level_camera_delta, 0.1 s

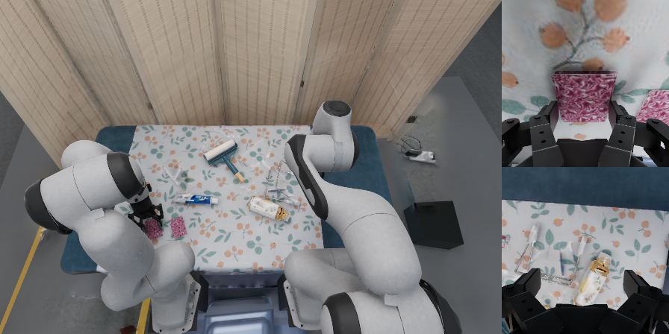R 224 875 476, 1 100 -1, 3 -1 -100, 85. L -389 1154 358, 20 84 -51, 94 0 35, 52. Camera 1177, 1 87 49, 100 -1 0

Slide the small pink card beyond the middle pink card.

L474485499500500500490
